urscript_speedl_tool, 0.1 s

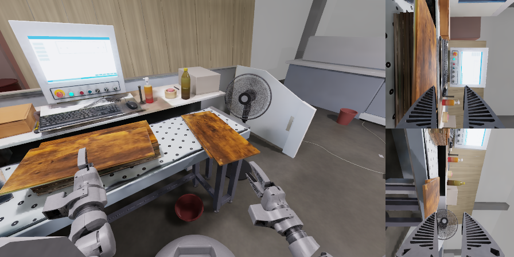R 247 493 466, -21 -4 98, -1 -100 -4, 59. L -394 400 433, -52 1 85, 0 -100 1, 64. Base. Camera 615, 0 53 85, 100 0 0

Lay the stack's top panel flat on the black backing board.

speedl(in_tool([0.000, 0.000, 0.000, 0.00, 0.00, 0.00]), a=5) # right
rq_move(127) # right
speedl(in_tool([0.014, -0.032, -0.001, -0.01, 0.04, -0.02]), a=5) # left
rq_move(116) # left
set_base([0.000, 0.000, 0.00])
